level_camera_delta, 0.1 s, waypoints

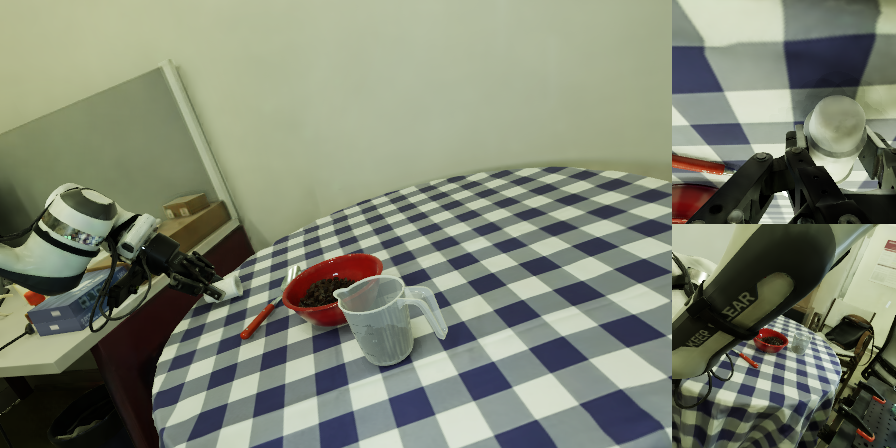R -345 305 756, 60 80 1, -3 1 100, 40. Camera 329, -10 31 95, 95 32 0

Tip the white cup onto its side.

R494500514501498496460
